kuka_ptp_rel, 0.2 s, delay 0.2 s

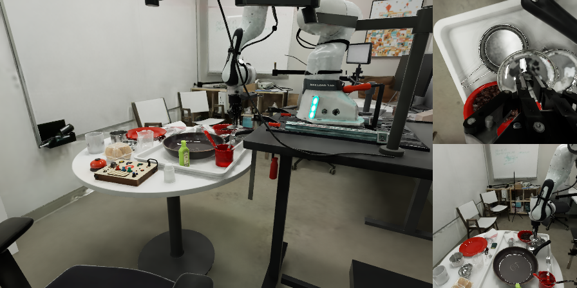R joints -34 45 -1 -123 0 167 -21, 428 -298 108, -3 0 -100, 22 98 -1, 16. Camera -16 935 430, 39 -86 -33, -91 -42 0

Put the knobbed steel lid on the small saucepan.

PTP_REL {A1 -2.73, A2 1.26, A3 -0.02, A4 0.29, A5 -0.46, A6 0.99, A7 -2.07}
GRIP(0.0)
